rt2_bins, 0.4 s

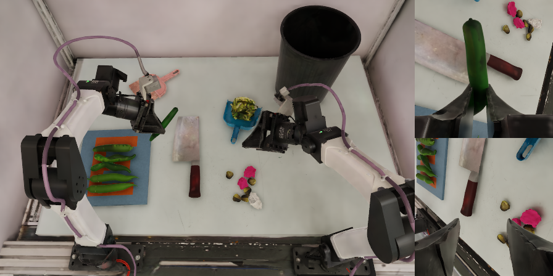R 292 -100 149, 41 70 -59, 22 -70 -68, 54. L 336 164 163, 11 -84 -53, -85 -36 39, 11. Camera -174 6 968, 51 3 -86, 2 -100 -2

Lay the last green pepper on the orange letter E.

0 122 131 112 95 140 115 86 137 162 121 160 119 109 254
